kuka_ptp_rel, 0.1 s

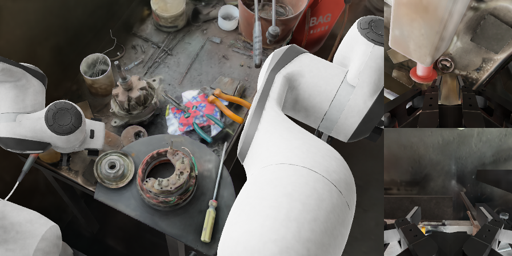R joints -16 -17 14 -134 5 117 41, 455 -232 306, -1 0 -100, -100 0 1, 85. L joints 7 -11 19 -173 89 162 -41, 281 344 68, 14 35 -93, -87 -40 -28, 22. Camera -29 -182 1102, 43 22 -88, 45 -89 0

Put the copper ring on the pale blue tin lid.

R: GRIP(85.0)
L: PTP_REL {A1 0.15, A2 0.07, A3 -0.04, A4 0.05, A5 -0.63, A6 0.12, A7 0.70}
L: GRIP(22.5)
